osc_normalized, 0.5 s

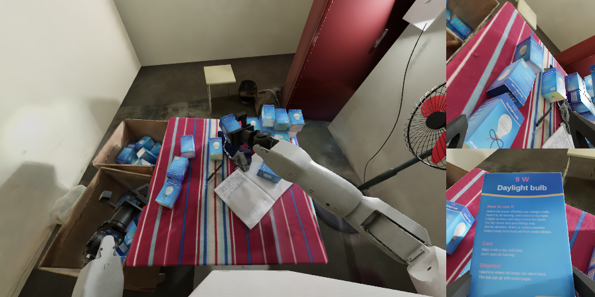R 662 10 201, 70 46 -55, 50 -86 -7, 65. L 381 378 179, 91 -17 -38, 18 -66 73, 89. Base. Head 0 57. Camera 160 62 830, 54 0 -84, 0 -100 0

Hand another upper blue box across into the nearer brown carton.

[-0.294, 0.214, 0.051, 0.090, -0.130, 0.332, -0.38, 0.155, -0.399, 0.131, -0.172, -0.144, -0.161, -1.00, 0.000, 0.000, 0.000, 0.000, 0.000]
